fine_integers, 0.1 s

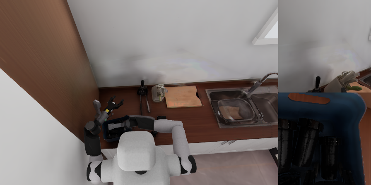R 406 162 33, 30 46 -84, 93 6 36, 46. L 467 129 372, 80 -60 -1, -59 -78 18, 70. Camera -112 15 1281, 57 -4 -82, -7 -100 0
40595,16185,3294,-19087,-22328,-8681,4630,46718,12864,37194,18459,-4402,17260,7002

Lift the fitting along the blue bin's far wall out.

40534,16362,3101,-20103,-21310,-8041,316,46719,12863,37196,18457,-4398,17265,7040
